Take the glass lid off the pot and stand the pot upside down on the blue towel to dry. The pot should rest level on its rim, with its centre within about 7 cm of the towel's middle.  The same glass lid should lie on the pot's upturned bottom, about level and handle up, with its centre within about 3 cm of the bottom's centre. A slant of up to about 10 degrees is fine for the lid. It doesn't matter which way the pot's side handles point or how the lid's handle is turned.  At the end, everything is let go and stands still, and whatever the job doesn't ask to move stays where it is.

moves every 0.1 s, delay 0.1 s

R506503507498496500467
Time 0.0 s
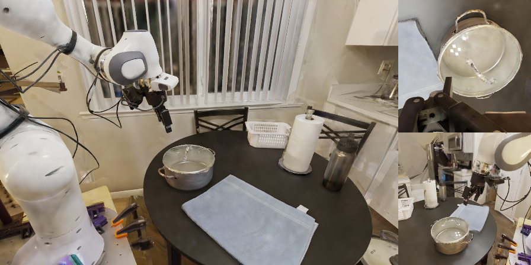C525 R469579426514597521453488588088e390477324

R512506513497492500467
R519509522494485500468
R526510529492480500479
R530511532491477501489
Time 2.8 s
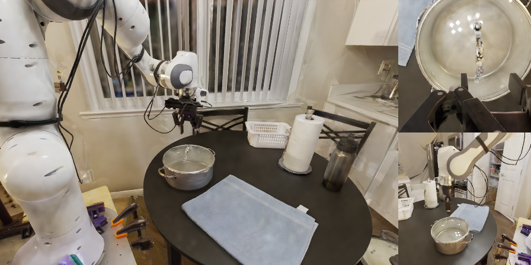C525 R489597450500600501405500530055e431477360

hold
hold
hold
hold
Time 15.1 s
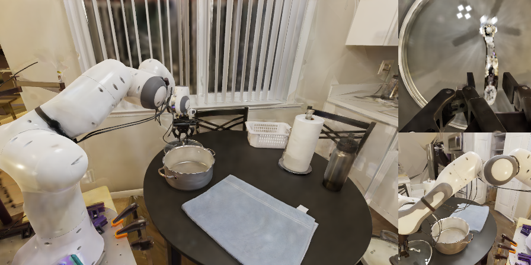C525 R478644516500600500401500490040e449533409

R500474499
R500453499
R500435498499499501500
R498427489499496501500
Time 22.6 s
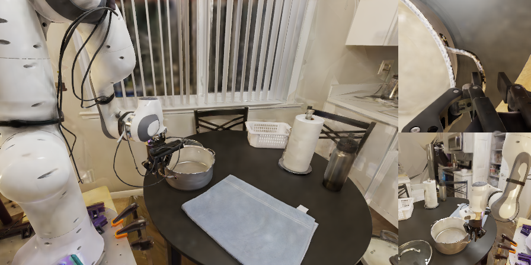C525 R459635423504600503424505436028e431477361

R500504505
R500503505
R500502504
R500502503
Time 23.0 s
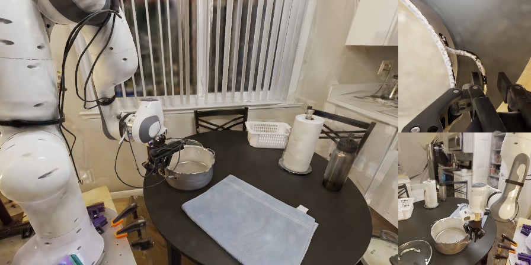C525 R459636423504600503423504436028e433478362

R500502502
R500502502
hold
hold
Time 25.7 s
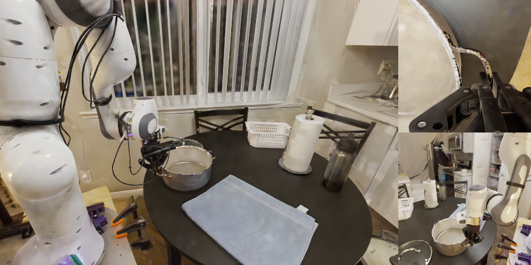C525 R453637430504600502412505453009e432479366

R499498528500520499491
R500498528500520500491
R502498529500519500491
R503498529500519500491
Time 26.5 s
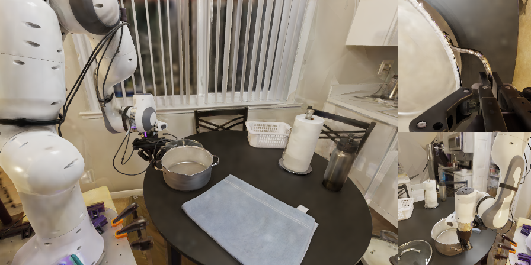C525 R449637444505600500401505488009e432482373

R506498530500520498491
R507498530500520497491
R508498529500520495491
R509498529499520494491
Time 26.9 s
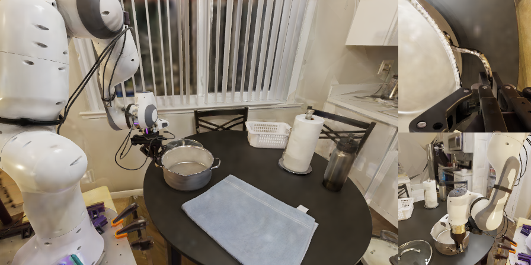C525 R449637451507600499400507507009e432484377

R511498529498519493491
R512498527498518492491
R511498522498513494491
R511497515497509489491
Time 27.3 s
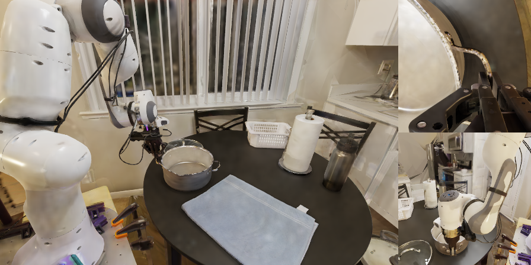C525 R450637458513599496404513524010e430487381

R510496509495505484491
R510496505494503480490
R508495504493502478490
R507496504495501484518
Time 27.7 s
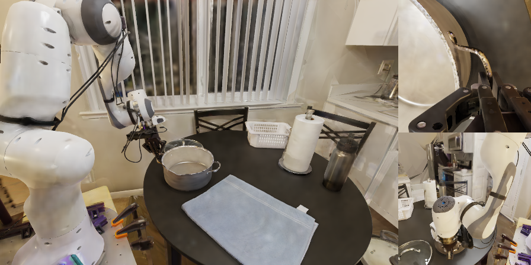C525 R452636459527596491408528528010e426488385

R507496505497501490518
R507496505499501496518
R508498503499501498510
R507500501
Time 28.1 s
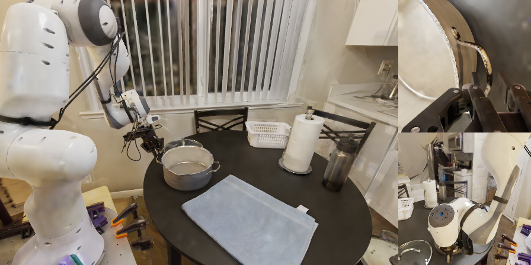C525 R452635460537592489412538528028e422489387

R505501500
R502502501
R501503501
R500503501
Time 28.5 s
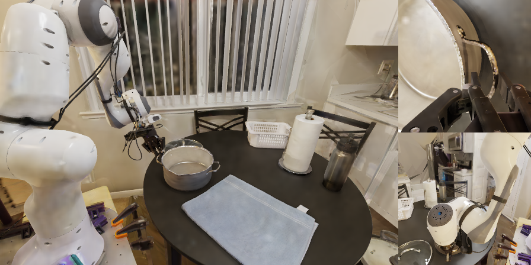C525 R453635460537592488412539528029e423489387

R500502501
hold
R500500499498499494500
R500499497496498487500
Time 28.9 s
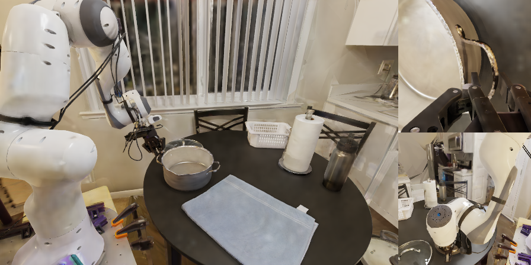C525 R454635460538592487413540528029e422490388

R500500497495498481500
R500501496494498479500
R502502497494498478500
R505503497495498478500
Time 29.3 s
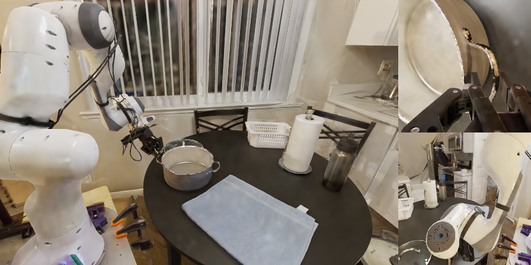C525 R454635459554582484421557522029e418492391

R507504498495498478500
R507504497495498478500
R507503497495498478500
R508502497495498478500
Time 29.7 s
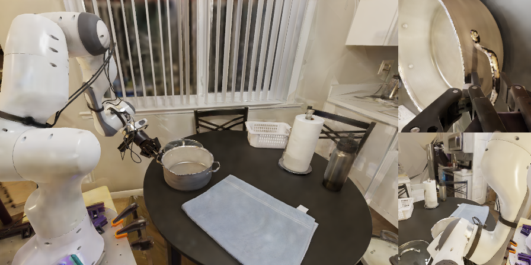C525 R455635458572566481435575516029e411497396

R507502498496499484500
R505502499498500491500
R504501500499500496500
R504500500
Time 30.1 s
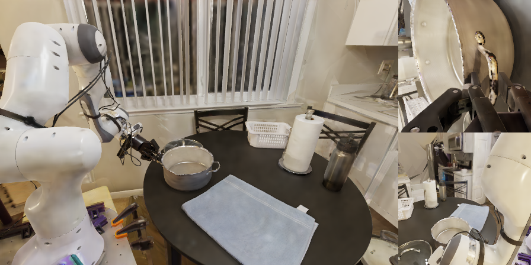C525 R456636457582553480448585512029e406503400

R503499499
R503499498
R502500497
R502500497
R502500497
R501500497
R500500497
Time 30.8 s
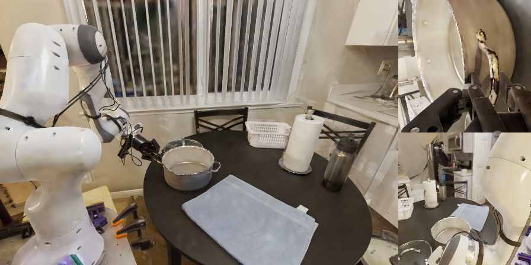C525 R457636458583552480449585512029e406503401

R500501498
R499501498
R499501498
R499501498500500501472
R499501498500500501472
R499500499500500501474
R498500501501500501484
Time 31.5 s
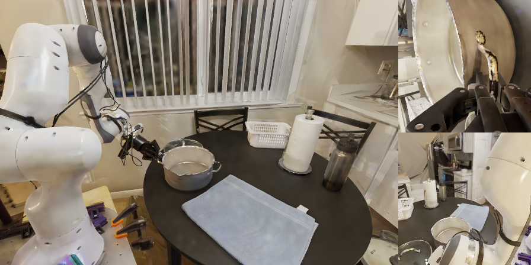C525 R457636457583552480449585511014e406503401

R498498503501500501489
R498497503501500501489
R498497503501500501489
R498497503
R498497503
R498497503
R498497503
R501492502
R505486500
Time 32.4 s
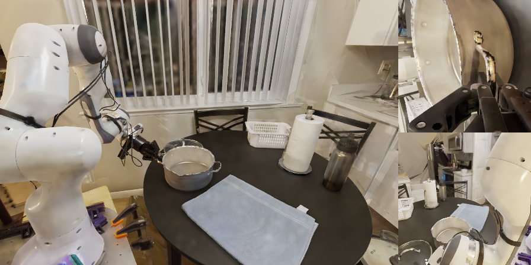C525 R457636457583553480449585512011e406503400

R512471497
R519457493
R526446489
R531440486
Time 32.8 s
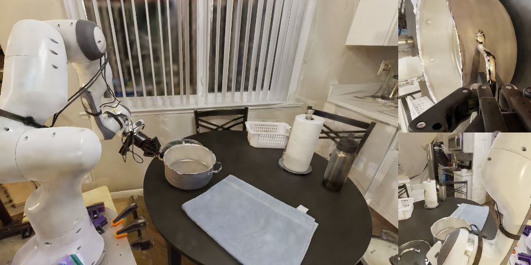C525 R459630458582554481448584514011e407499397

R536439483498499502490
R539441481498499503490
R542444480498498506490
R543448480499498508490
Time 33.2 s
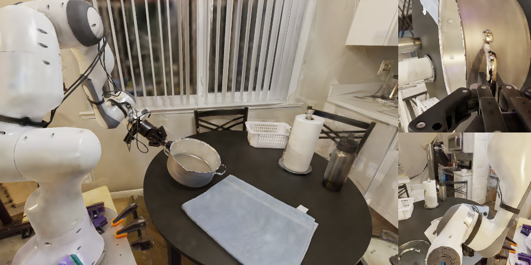C525 R468615457580557480445582516012e412490387

R543450481499497509490
R542451481500497510490
R531447484500497510490
R520441488500498510490
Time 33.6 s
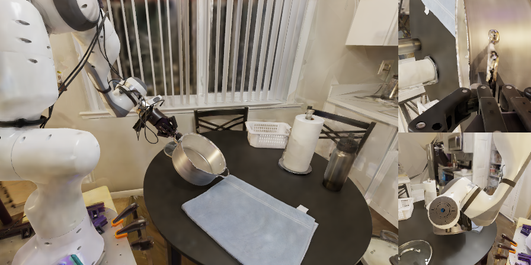C525 R481602453574565482437576518012e418481375

R507436492500498510490
R499432497500497509490
R502429495500502506490
R509426492499508503490
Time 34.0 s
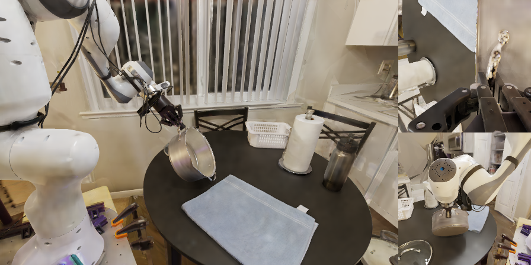C525 R484588451566574484429567520012e420476362

R525435489497515500490
R539447488496519499490
R548464488496522498490
R552477490496523498490
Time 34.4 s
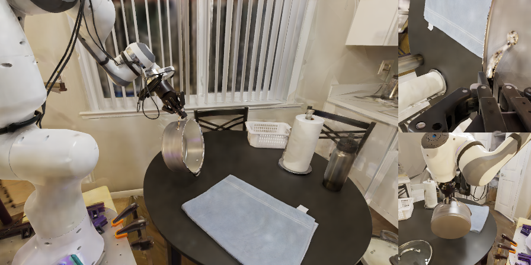C525 R488573447560576476430565531012e420475357

R550486493496523498490
R547490497496524498490
R545490499497524498490
R544489500497525498490
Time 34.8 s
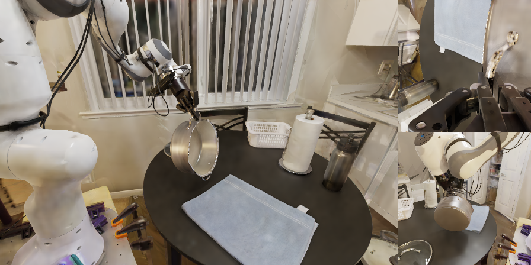C525 R501572441552576462438565545012e424477363

R545488500497525497490
R546487499497525497490
R546488499497524497490
R544488499496522498490
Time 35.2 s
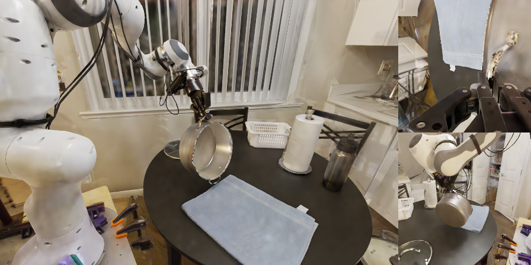C525 R513572437541577451451564559012e428481372

R538489500496519498490
R529494503496515498490
R521499505497511498490
R514501506497508498490
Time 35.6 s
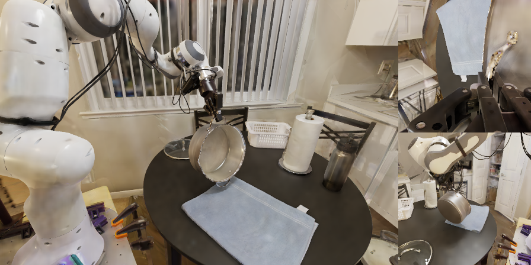C525 R523573435533576444462565566012e433487380

R510500505497506499490
R509498504496505499490
R509496503497505499490
R510495502497505498490
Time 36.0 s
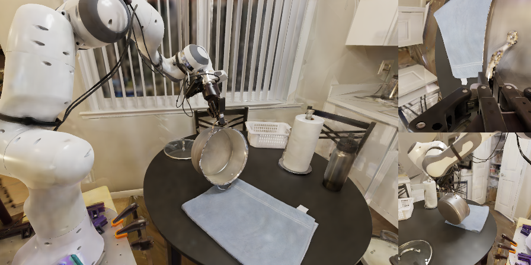C525 R526577435530576443465565567012e436490383

R510495501497505498490
R510495501497505499490
R508493502497504499490
R506491503497503499490
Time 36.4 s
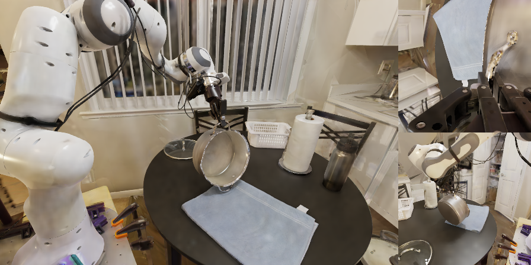C525 R527579435528576442467565568012e437491385

R505489503497503499490
R504488503497502499490
R504488503497502499490
R504488502497502499490
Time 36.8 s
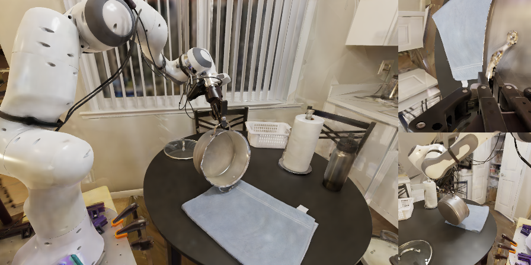C525 R528580435528576441467565569012e437492385

R504489502497502499490
R504492503
R503494503
R502497502
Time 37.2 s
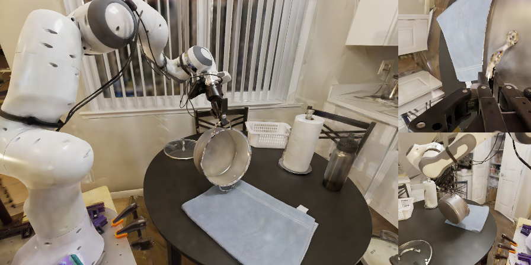C525 R528577435527575439469567568012e438493387

hold
hold
R500500498
R500500498
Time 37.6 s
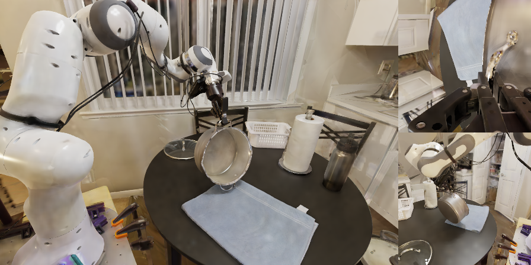C525 R529577436527574439470567568012e438494387

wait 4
R499501500508499503490
R498502501515499507490
R504507489520499509490
R509510475522499509490
R511512462522499508490
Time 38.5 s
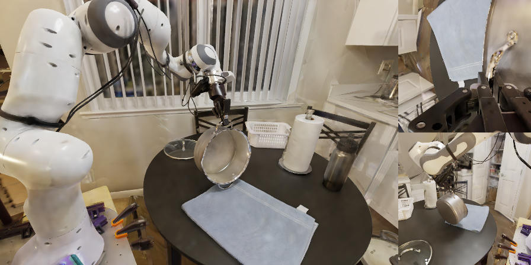C525 R531579436523581446466559573012e439492384

R505510467517500506490
R502511466518500507490
R501514466519499507490
R502516465521499508490
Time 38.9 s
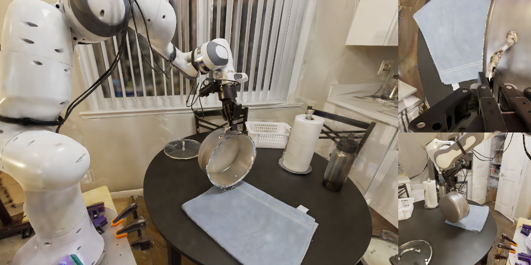C525 R537579425518589459462545581012e441486374

R505515460522500508490
R506515457522501509490
R506514457522501509490
R506514458522501508490
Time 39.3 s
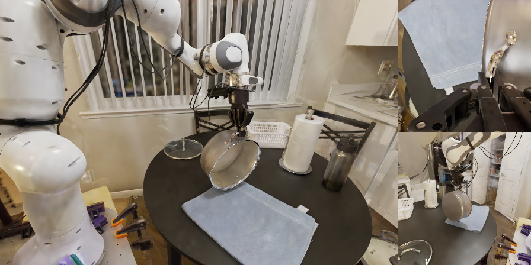C525 R543580412510596475459527587012e441481364

R506513460522501508490
R506511465521501507490
R505510470519502506490
R505510477517502504490
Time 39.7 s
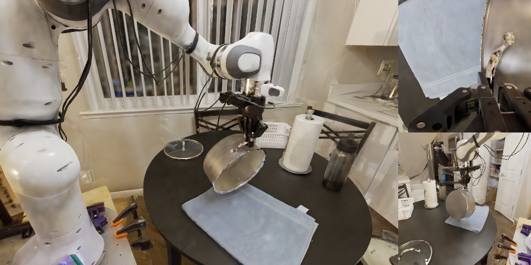C525 R547583399500600493456506590012e442480357

R504510483514503502490
R503510488512503501490
R502509493510503500490
R502509495508504500490
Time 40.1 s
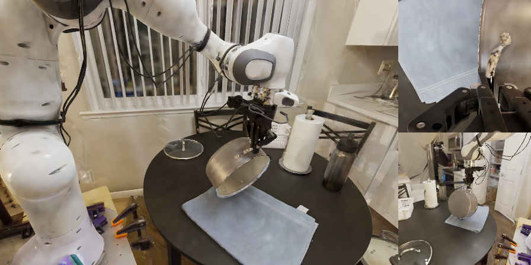C525 R549584392495600503455494589012e444479355

R502510496507504500490
R503511495507504500490
R503512494507505500490
R504513493507505500490
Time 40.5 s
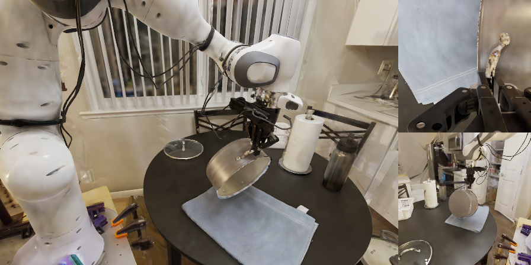C525 R549584390493599508455490589012e444479354

R505513493506505500490
R505512496504505500490
R504511498503505499490
R503510500503505499490
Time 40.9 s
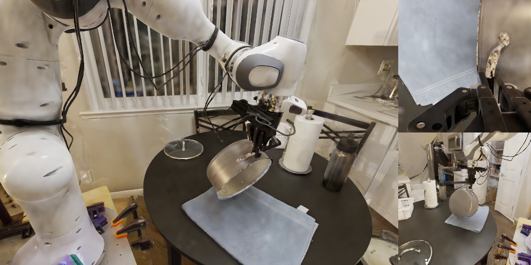C525 R550585388492599511455486588012e445479353

R503510500503505499490
R503510500502505499490
R503510500502505499490
R503510500502505499490
R502510500501504499490
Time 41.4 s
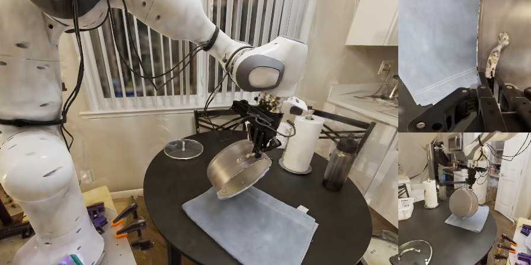C525 R550585388492599513456485589012e445479353

R500509501
R498508502
R496507503
R496507503
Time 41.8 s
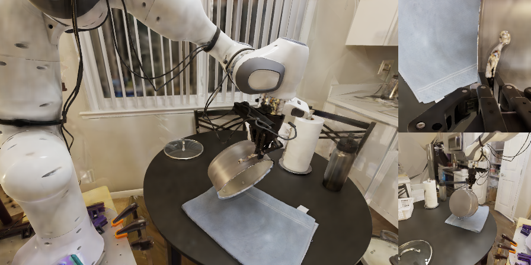C525 R552586388494599514458485589012e445479353

R495507503
R495507503
R495507503
R495507503
R495507503
R502507491502500502490
R509508479504500503490
